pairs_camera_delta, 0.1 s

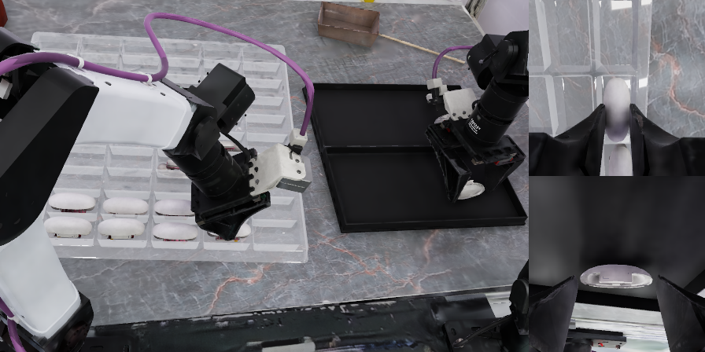R 334 18 946, -16 64 75, 91 -19 36, 76. L -46 68 808, 43 56 71, 6 77 -64, 22. Camera 713, 16 -62 -77

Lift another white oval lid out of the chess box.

R: position x=-1 y=+0 z=+4 rotation rx=-1.2 ry=+0.4 rz=+0.1 grip=-1 | L: grip=-22
